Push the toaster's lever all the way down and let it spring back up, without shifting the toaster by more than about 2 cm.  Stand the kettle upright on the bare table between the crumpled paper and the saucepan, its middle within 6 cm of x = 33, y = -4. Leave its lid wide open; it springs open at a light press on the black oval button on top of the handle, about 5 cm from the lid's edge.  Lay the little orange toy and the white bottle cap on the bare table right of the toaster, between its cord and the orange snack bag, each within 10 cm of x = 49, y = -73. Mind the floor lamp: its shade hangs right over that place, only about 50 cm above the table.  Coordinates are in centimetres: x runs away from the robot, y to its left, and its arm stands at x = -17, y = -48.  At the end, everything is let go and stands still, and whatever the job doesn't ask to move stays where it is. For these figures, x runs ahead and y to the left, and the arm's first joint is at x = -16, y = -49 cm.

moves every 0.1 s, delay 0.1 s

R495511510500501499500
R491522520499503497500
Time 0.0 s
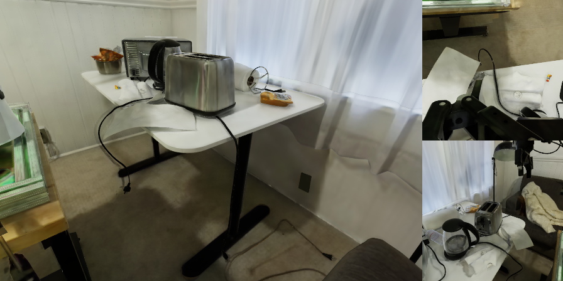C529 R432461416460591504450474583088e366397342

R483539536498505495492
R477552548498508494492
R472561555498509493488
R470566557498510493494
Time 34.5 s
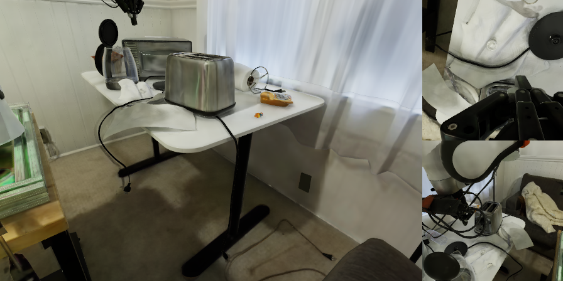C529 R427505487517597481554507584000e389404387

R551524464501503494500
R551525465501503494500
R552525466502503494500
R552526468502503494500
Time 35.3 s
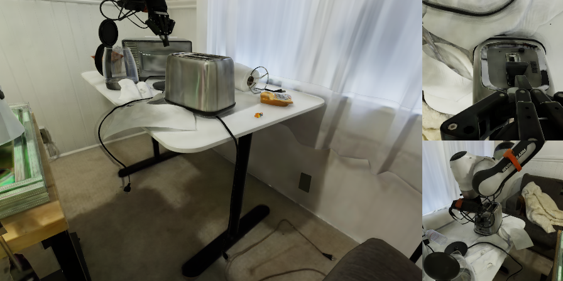C529 R462522466525594477562503578000e396405385

R516511496502500498500
R506504501
R500500504502499498500
R498498505502498498500
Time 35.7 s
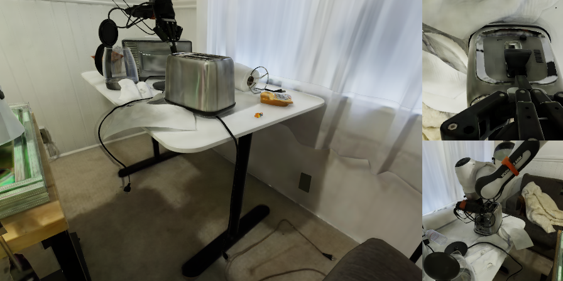C529 R466525463525594476563502578000e398406386

R498498505502498498500
R497498505
R496498504
R496498502
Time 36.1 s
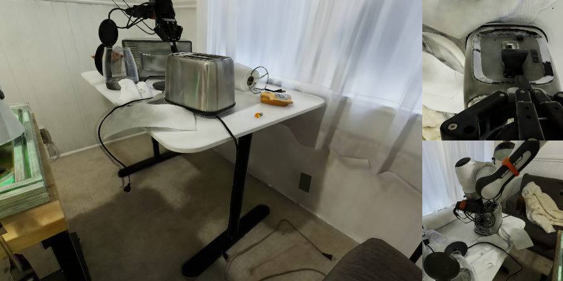C529 R466525464527594478562501579000e398406386

R497498500
R498498499
R499497498
R499497498
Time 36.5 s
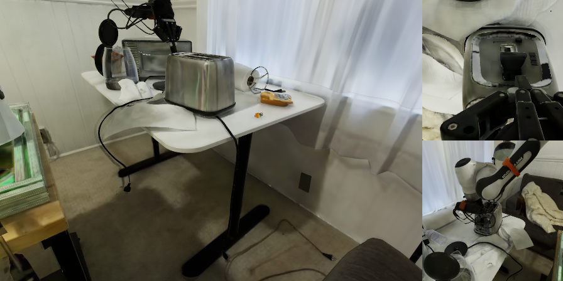C529 R466525465527594479561500579000e398406386

R499498499
hold
hold
hold
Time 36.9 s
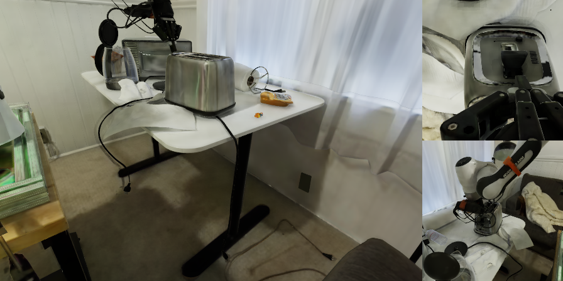C529 R465524465527594479562500579000e397405386

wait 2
R501514501
R501527501
R501535501
R502539502
R503540503
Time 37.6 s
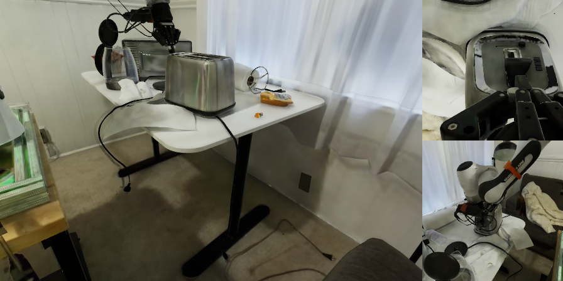C529 R464531464528594479561500579000e398406387

R504540504
R504542505
R504544505
R504543504
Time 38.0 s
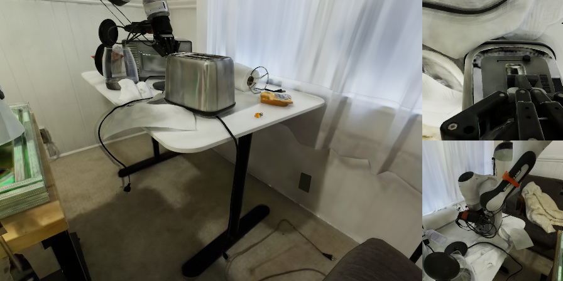C529 R463540465528594479561499579000e401409392

R504542503
R504539503
R504535503
R505527502
